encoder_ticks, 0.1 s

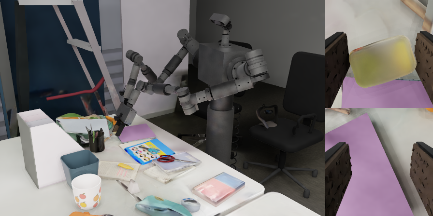R joints 143 -105 -87 -91 -1 123 45, 491 -187 162, 27 -11 -96, -37 -93 0, 41. L joints 9 110 -22 -48 -41 77 -89, 576 -59 62, 50 6 -86, 10 -100 -1, 44. Camera 934 1675 846, -32 -88 -34, -94 34 0
3677,857,1060,1010,2036,3451,2556,41,2149,3303,1796,1498,1577,2927,1036,44

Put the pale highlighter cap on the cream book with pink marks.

3677,857,1060,1010,2036,3451,2556,40,2150,3289,1792,1457,1584,2947,1017,41
